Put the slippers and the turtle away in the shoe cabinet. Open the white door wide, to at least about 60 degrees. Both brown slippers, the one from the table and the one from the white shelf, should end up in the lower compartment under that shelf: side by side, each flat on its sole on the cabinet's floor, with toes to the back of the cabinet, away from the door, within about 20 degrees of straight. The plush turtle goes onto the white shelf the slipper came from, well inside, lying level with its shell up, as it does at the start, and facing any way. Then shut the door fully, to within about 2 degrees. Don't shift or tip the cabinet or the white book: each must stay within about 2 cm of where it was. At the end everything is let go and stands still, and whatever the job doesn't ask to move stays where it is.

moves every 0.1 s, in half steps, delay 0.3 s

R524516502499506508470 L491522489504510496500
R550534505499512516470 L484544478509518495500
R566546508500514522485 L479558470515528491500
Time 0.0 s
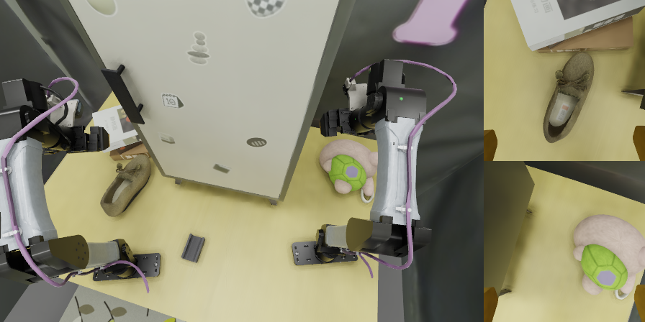C560 R571647363494587548600501510093 L396648351496588547600500508093

R563544512506510525500 L488550475525536492500
R557540517510506525500 L496542484533542495500
R556542519512504527500 L501546488535546495500
R532526519512498519500 L506522499530540499500
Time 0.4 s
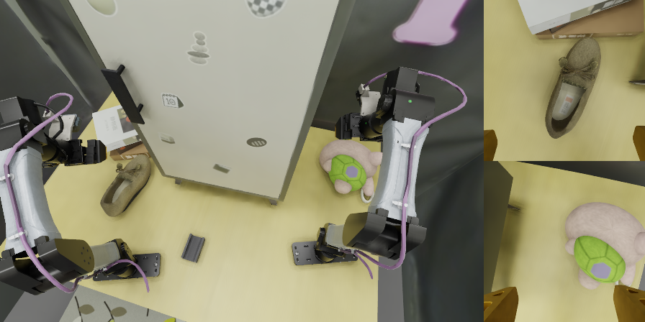C560 R584655362492589545599512495063 L391661344504589546600494504093

R533526517514498519500 L508524501532538499500
R539528514516500520500 L508530497536538499500
R553540509514504523500 L507550485534538497500
R537530512510502519500 L509528493530530499500
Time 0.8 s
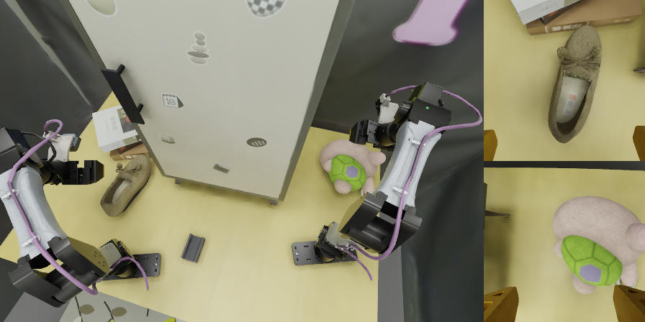C560 R591661362486587547597521490063 L389668341512585552599492491093

R533530511512500519500 L512524497532532501500
R539530508516502520500 L513530495536532501500
R554544501516506524500 L514548483536530499500
R538532504512504519500 L515528491530526499500
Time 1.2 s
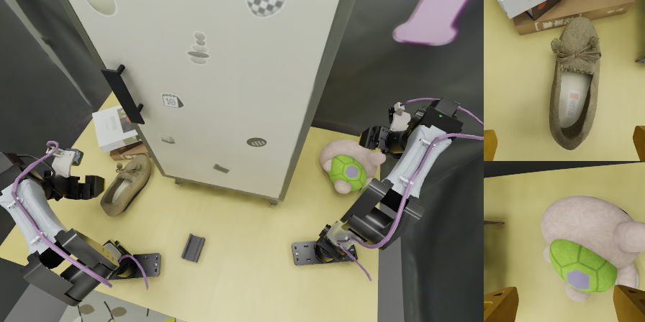C560 R600668362482585550594530484063 L388677338520579558597490480093

R534532505514502517500 L516524496532526501500
R538532504518502520500 L516528496534526501500
R544540500518506522500 L519546488532524497500
R536536499514504519500 L519534494526522496500
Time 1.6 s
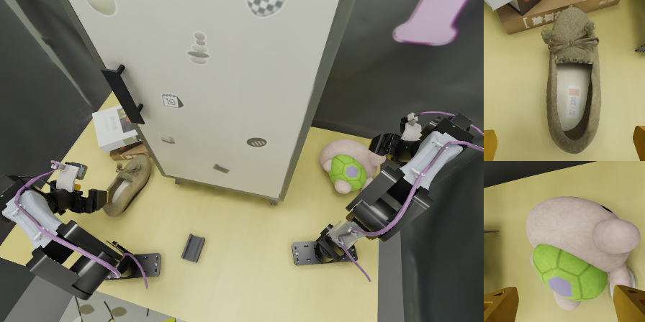C560 R608675361478581554590539478063 L388685334525573563595493470093

R524526502515502515500 L520520498528520499500
R518516504517500514500 L520512500528516499500
R520518502515502513500 L522514496524512496500
R516520500513502513500 L520510498522512496500
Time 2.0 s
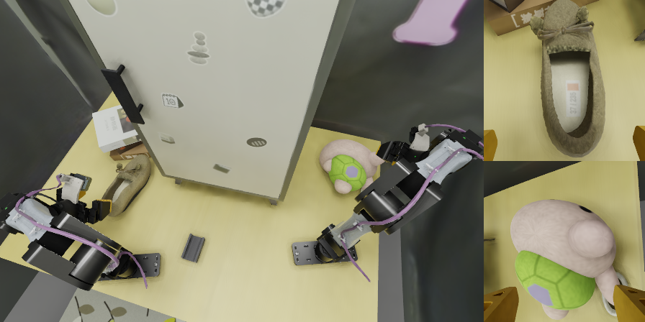C560 R616682359474578558584547474063 L389694331531568567593495462093

R510516501511500513500 L520506500520510496500
R506512503511500511500 L518502502519508494500
R504510502511500511500 L520502502517506494500
R504508502511500511500 L518500502517506494500
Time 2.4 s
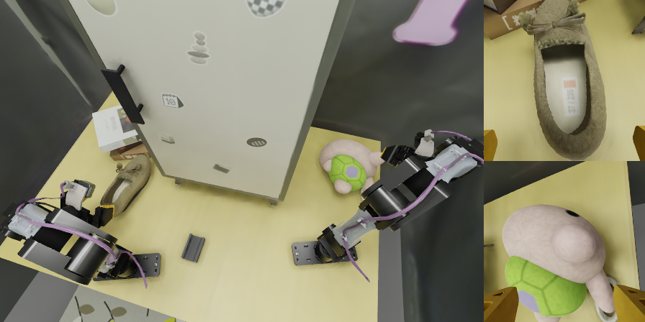C560 R620685358473575561582551473063 L390698330533564570591499458093

R504508500511500511500 L518500500515504491500
R504510500509500511500 L518500500515504491500
R500506502509500511500 L518496502513502491500
R493502505509498509500 L518492504513502491500
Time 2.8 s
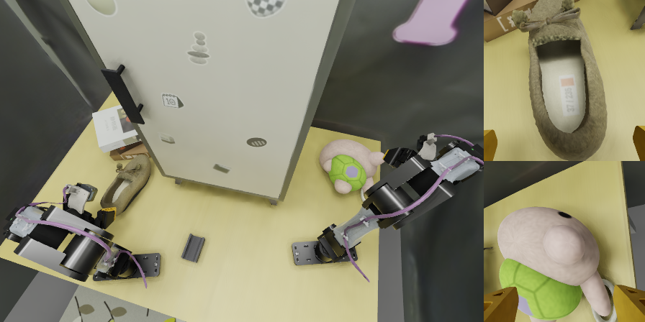C560 R623687358473573563580554472063 L390701329534562571590501455093

R491498505507498509500 L516488505511502491500
R489498505507498509500 L516488505511500489500
R489498505507498509500 L516488503509500489500
R489498505507498509500 L516488503509500489500
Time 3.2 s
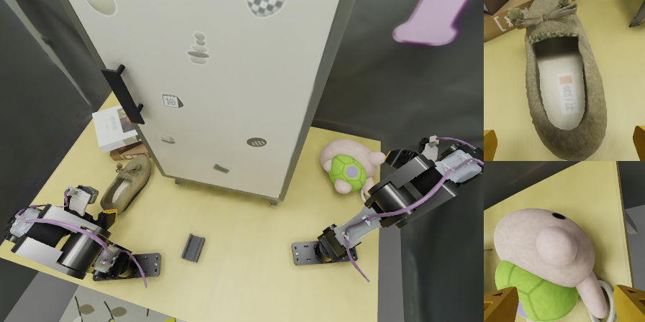C560 R624688358473572563579554472063 L391701329535561571589503454093

R492498503505498507500 L516490503507500489500
R494500501504498504500 L516492501505500490500
L514494499501500490500
L510496497499500492500
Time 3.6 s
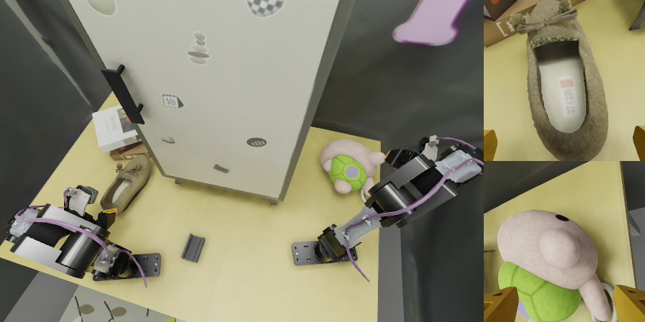C560 R623688358471570565578556474063 L391700329535558573589504454093

L506498497
L504500498
hold
hold
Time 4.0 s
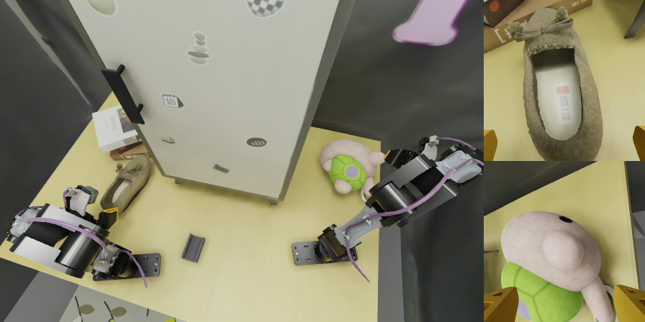C560 R623688359470569566578557476063 L392700329538556574589501454093

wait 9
R493518511 L498514498504492500500
R485534527 L500528498510486499500
R484546541 L500538498514480497500
R489546555 L492538501518478502500
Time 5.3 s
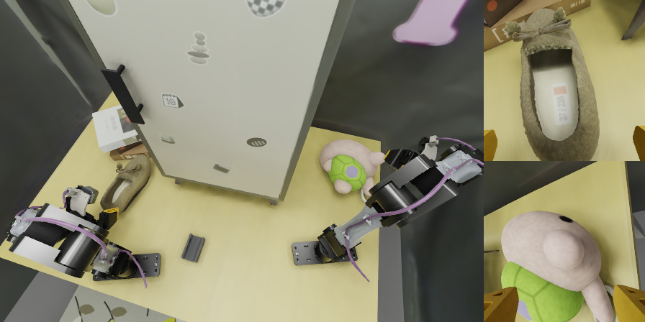C560 R622688358469569566578558475063 L393700329538555574589499455093

R494544564503504492500 L483530506522480506500
R500542562503506490500 L483526510521482508500
R509528551503506490500 L483518510517488510500
R517512536505506490500 L483516512513490509500
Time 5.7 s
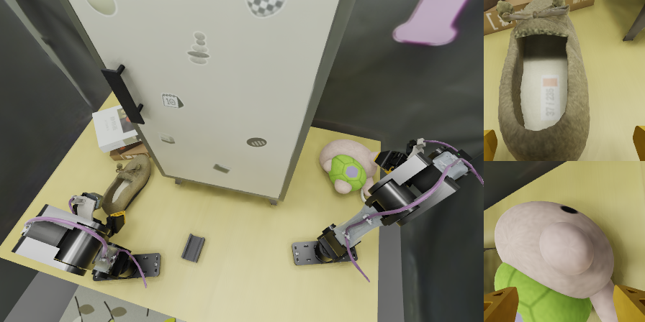C560 R616697363465569564575561475063 L396707327533550580594495465093

R522500524505506488500 L485518513513492507500
R516498518503504490500 L489520515511494507500
R515498515503504492500 L490520517509496507500
R513496515503502492500 L488516521507496509500
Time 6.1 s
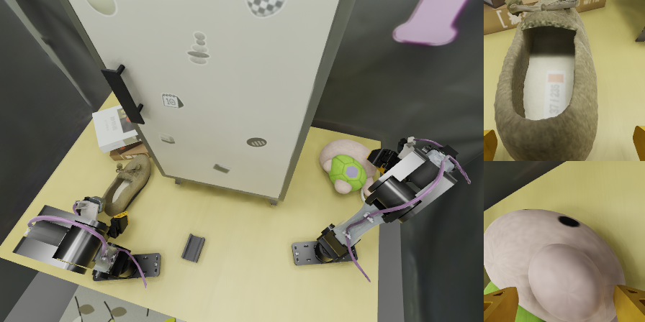C560 R616700367467569564575560474063 L395710328529547584595497469093

R511496513501502492500 L488516521507498509500
R505498511501500494500 L488510517507498509500
R503496506 L486508517507498509500
R504496502 L488510517507498509500
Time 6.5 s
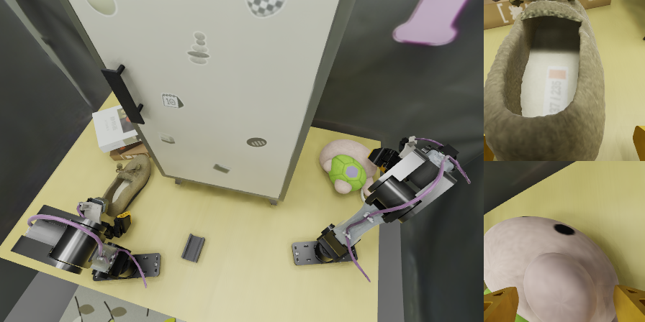C560 R617700368469569565576559474063 L396714330528546584596496471093

R502496500 L493508515507500507500
R502496500 L493510515507500507500
R502496500 L490508517507500509500
R502496500 L493506515507500509500
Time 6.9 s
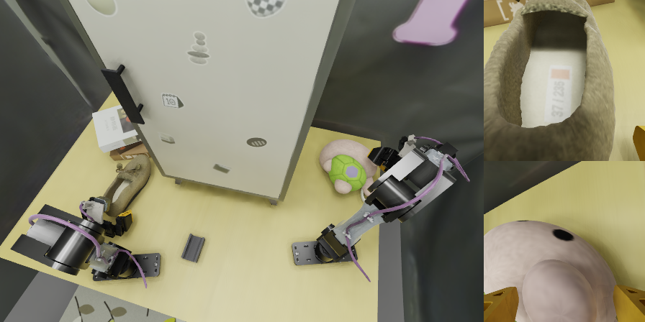C560 R617701369470570565577558474063 L396716331527546585596496472093

R502496500 L491502513507500509500
R502496500 L487500509507500509500
R502496500 L489498507507500509500
R502496500 L491498507505500509500
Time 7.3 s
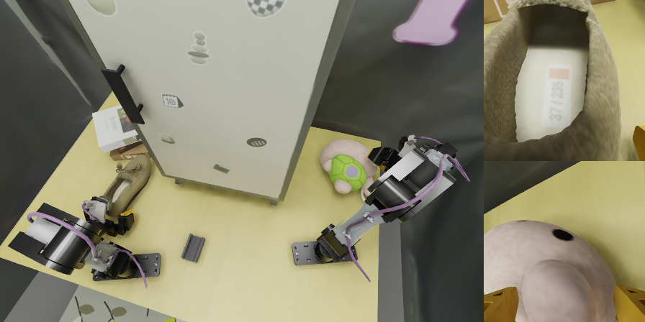C560 R617701369470570565577558474063 L396717332527545585596496472093

R502496500 L491496507507500509500
R502496500 L493496505505502509500
R502496500 L496496504505502507500
R502496500 L498498504
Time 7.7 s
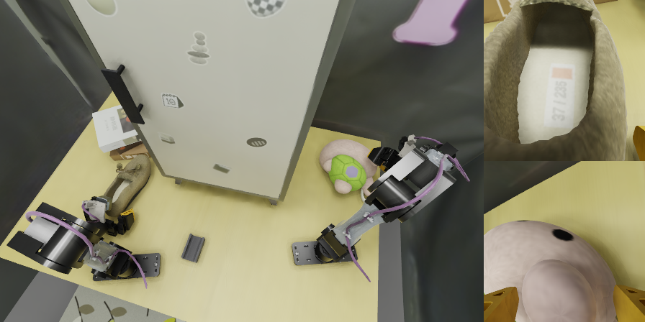C560 R617701369470570565577558474063 L396717333526545585596496472093

hold
hold
hold
L504502498
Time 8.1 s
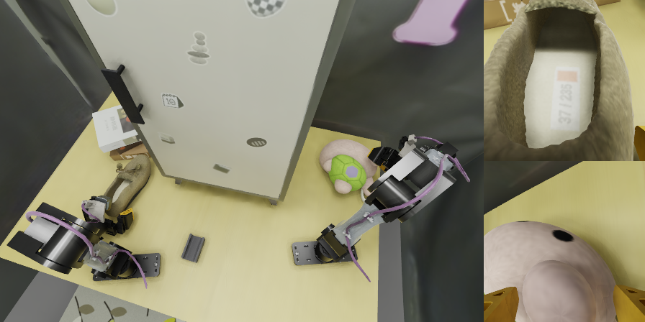C560 R618700369470570565577558474063 L395717333525544586596500472093

L504502498
hold
hold
hold
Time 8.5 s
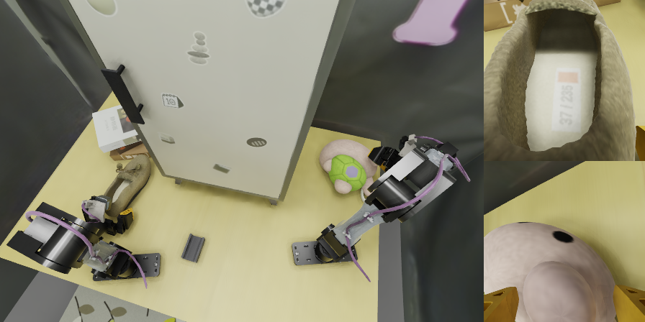C560 R618700369470570565577558474063 L395717333525544586596500472093

R500498502500500500460 L500500500500500500460
R498500502500500500460 L500500500500500500460
R500502500500500500460 L500500500500500500460
R498502498500500500465 L500500500500500500460
R498502498500500500465 L498500500500500500460
R498502498500500500465 L500500500500500500460
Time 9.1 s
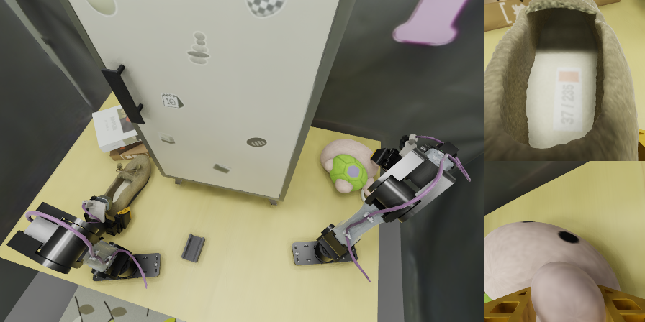C560 R618700369470569566577558474035 L395717333525544586596500472073

R496502498
R496502498
R496502498
R496502498
R496502498
R496502498
R496502498
R498502498
R498502498
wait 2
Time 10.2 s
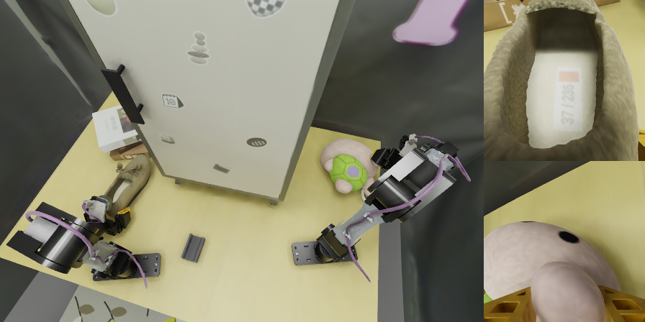C560 R618700369470569566578558474035 L395717333525544586596500472073

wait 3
R490474497498502498490 L498488500
R482444494497504492490 L498476500
R480426494497504490490 L498468500
R464410495500506484490 L496460502
R454412494498508484490 L492456503
R449412491498512480490 L492452503
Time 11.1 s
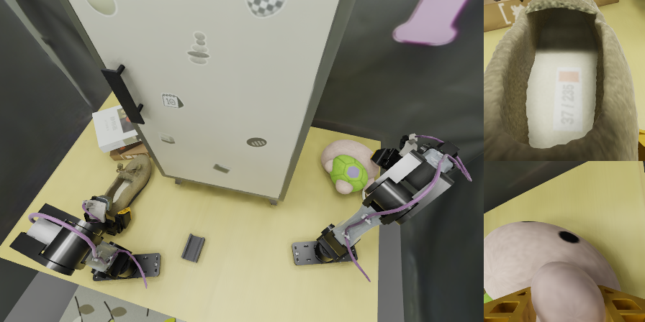C560 R616694367475572565581552473035 L396715333525544586596501472073

R463442490497512490490 L492462503
R463452485495514489490 L494462501498500500490
R461454482495516486490 L494460501
R448442479496516478490 L492450503498502504490
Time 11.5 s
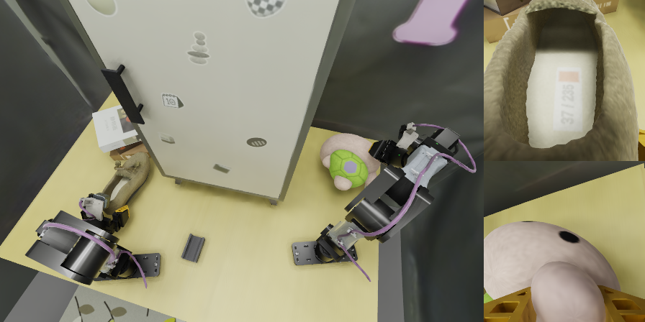C560 R609681366485574566586542472035 L395710333525544586596501472073

R459444484500516480490 L492458503
R466442481502518480490 L494458501497504508490
R468450477502520480490 L494460497495506512490
R459446470502520476490 L492452499495508516490
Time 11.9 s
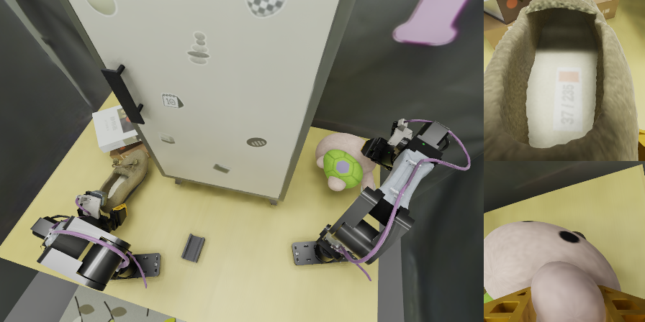C560 R600674362496575566590532469035 L395705333525545586596502471073

R470450477504518480490 L492458499495506514490
R479446470508520479490 L494462497493508515490
R483446464510522479490 L497462494490510519490
R476434458514522475490 L493456491490512525490
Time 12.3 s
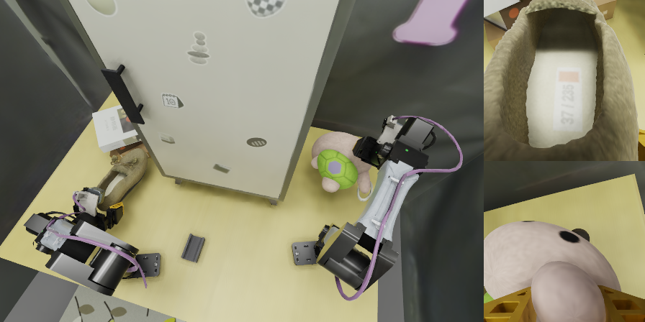C560 R592668358505575566592523467035 L394701333524549584595507468073

R485440466514520479490 L493460493492510523490
R494440461516520483490 L495462489490510523490
R502436456518520484490 L497462488488512523490
R495422447524518482490 L495456487487514527490
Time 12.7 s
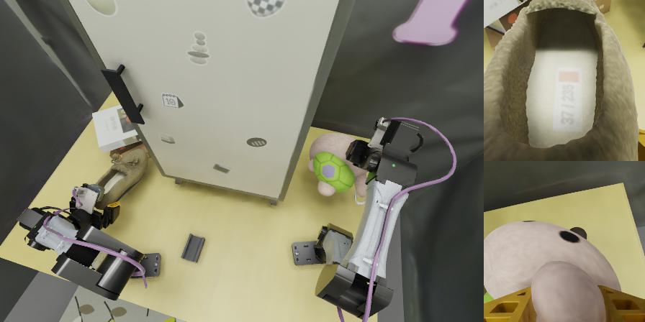C560 R585661351515571569593514466035 L394697332523555580592515463073

R496420459526514482490 L495462489490510523490
R500414456530514485490 L499464486490512523490
R505414448531514487490 L500464484488512523490
R500412438533514487490 L498458484487514527490
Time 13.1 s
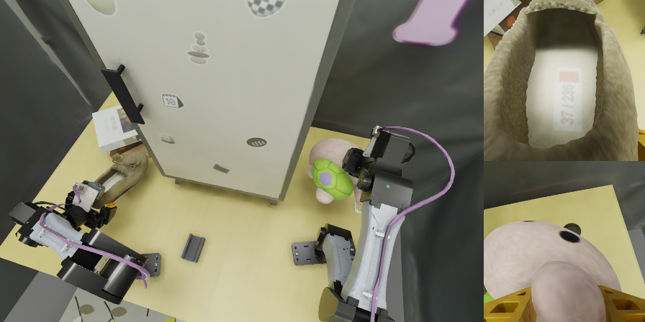C560 R582657343521567571593509464035 L393693331522562576587523457073

R501418450531510489490 L497462488490510523490
R501420448533508491490 L500466484490512523490
R506424440533510493490 L500466482488512525490
R497418427537506491490 L498460482487514529490
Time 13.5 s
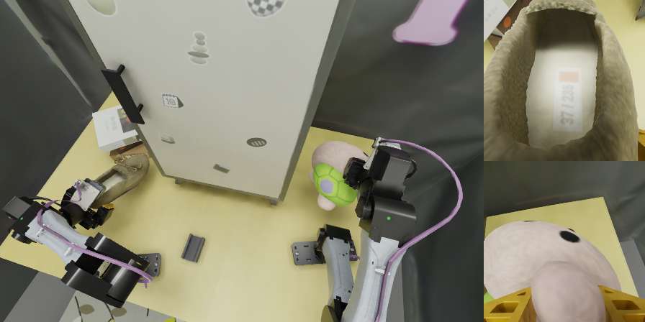C560 R579650333524559577594507465035 L393689329519568571581529450073

R499420442535506493490 L497464486490510525490
R506426438537506495490 L498464482490512525490
R502432434536500497490 L498464480487514527490
R501428424540496498490 L498460478485516531490
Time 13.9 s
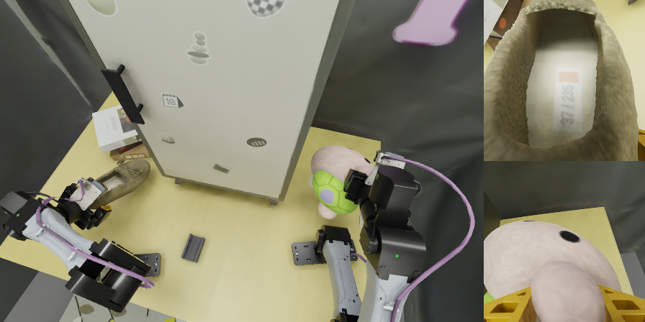C560 R577645323525550583594508467035 L394686327516573566574535443073

R508424414546490500490 L504456476485520535490
R514428411548486502490 L507456471482522539490
R518442433540488504490 L504464474485516531490
R528448442537486508490 L507464472485518533490
